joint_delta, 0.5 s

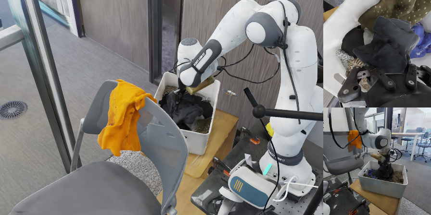R joints -4 18 3 -135 -3 154 10, 509 1 176, -1 0 -100, 14 99 0, 77. Camera -250 959 1378, 48 -51 -71, -72 -69 0

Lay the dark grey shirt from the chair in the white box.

R501500500502500498500510
